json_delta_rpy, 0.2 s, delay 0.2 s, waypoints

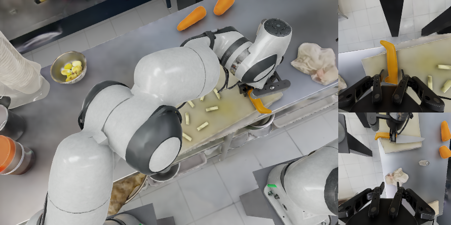R 328 -562 251, 21 0 -98, 98 0 21, 44. L 358 -317 54, 0 0 -100, 3 100 0, 57. Camera 1 2 886, 42 2 -91, -27 -95 -14

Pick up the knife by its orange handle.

{"right": {"position": {"x": 0.9, "y": 0.8, "z": 0.3}, "rotation": {"roll": 0.2, "pitch": -0.2, "yaw": -0.3}}, "left": {"position": {"x": -1.6, "y": -0.9, "z": -1.2}, "rotation": {"roll": 0.1, "pitch": -0.2, "yaw": 0.9}}}
